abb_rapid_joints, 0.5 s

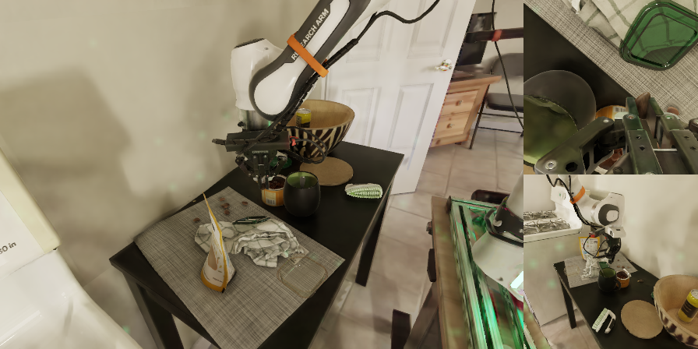R joints -1 20 2 -123 -1 140 73, 558 11 114, -5 0 -100, 95 32 -5, 16. Camera 282 573 542, 38 -76 -54, -91 -42 -4
MoveAbsJ [-0.7,19.7,1.8,-122.6,-1.1,139.7,72.7], vmax, fine, tool0;
g_MoveTo 15.5;

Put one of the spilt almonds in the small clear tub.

MoveAbsJ [1.3,11.3,5.3,-133.3,-2.5,144.1,65.7], vmax, fine, tool0;
g_MoveTo 0.6;
